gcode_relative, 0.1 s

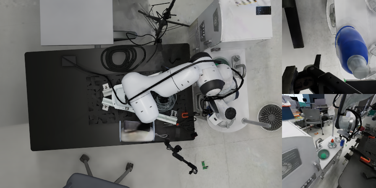R 504 -114 86, -1 -2 -100, 100 -4 -1, 88. Camera -58 22 2029, 5 0 -100, 100 -3 5

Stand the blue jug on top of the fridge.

G91 G1 X0.0 Y0.0 Z0.0 A0.1 B0.2 C0.1 S88.0
